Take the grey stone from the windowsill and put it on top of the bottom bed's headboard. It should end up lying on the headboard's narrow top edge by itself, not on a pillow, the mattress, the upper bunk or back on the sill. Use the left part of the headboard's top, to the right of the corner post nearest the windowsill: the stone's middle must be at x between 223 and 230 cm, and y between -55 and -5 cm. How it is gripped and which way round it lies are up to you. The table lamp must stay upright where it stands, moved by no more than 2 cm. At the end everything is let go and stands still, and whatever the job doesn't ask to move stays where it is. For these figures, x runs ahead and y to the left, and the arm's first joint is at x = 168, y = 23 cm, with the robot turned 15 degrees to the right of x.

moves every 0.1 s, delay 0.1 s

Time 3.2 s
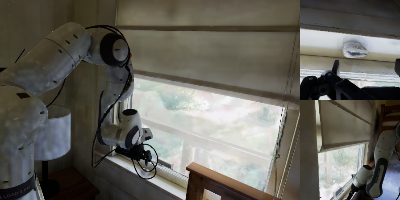C513 R500648499519592535412500547088e457501427

hold
hold
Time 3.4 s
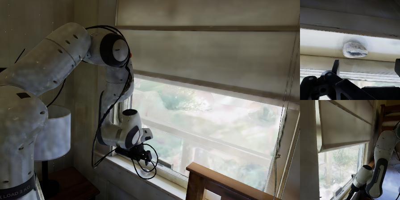C513 R500649499519592535412500547088e457502428

hold
hold
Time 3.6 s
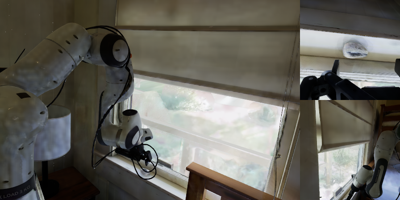C513 R500649499519592535412500547088e457502428

hold
R507510507499501501500
R514521514497503502500
R516525516497504502500
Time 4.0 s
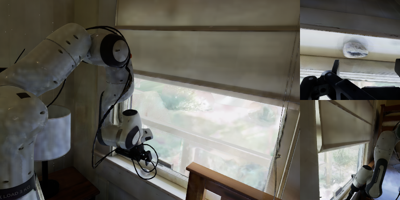C513 R501649500519592535412500548088e457503428

R517531518497504502500
R514532517497504503500
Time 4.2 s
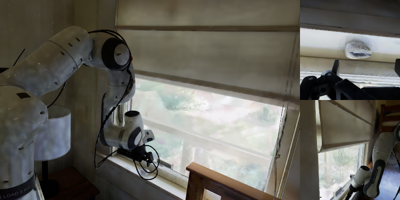C513 R503652502519592533413501549088e458506429

R512531515497504503500
R510527514497504503500
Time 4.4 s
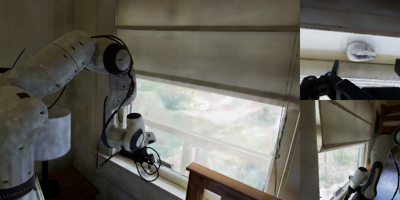C513 R505657504519593532413501550088e459510431

R507520512498504502500
R505516510499503502500
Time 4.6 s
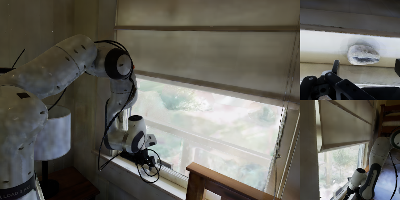C513 R507660505519593530414501551088e460514432

R503513508
R502512506
